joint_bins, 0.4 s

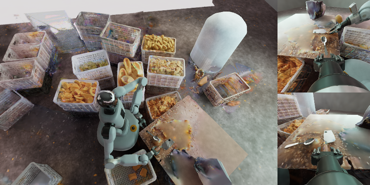R joints -63 48 17 91 19 -26 -38, 529 -228 26, 57 54 -63, 69 -73 0, 51. L joints -16 -48 97 -132 -93 3 -51, 345 -6 78, 50 -43 -75, -65 -76 1, 39. Camera 320 -502 1829, -5 49 -87, 99 11 0

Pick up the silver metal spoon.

109 102 150 157 152 115 128 131 128 128 128 128 128 128 128 100
